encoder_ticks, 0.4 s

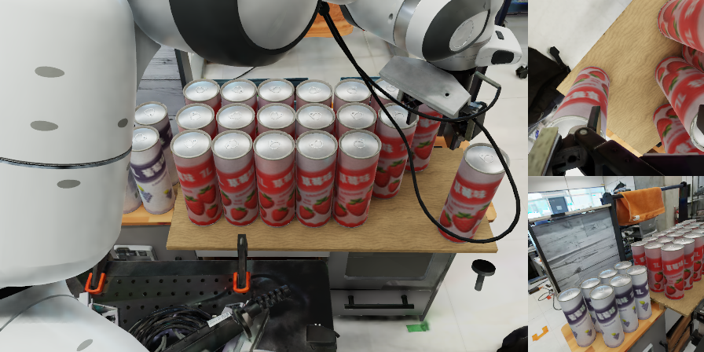R joints -28 30 -17 -100 10 132 -3, 496 -455 318, 1 -3 -100, 72 70 -1, 88. Camera -131 -209 908, 66 6 -75, 5 -100 -4
1734,2391,1859,909,2161,3548,2019,88

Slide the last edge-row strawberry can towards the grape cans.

1651,2523,1876,1083,2189,3477,1943,89
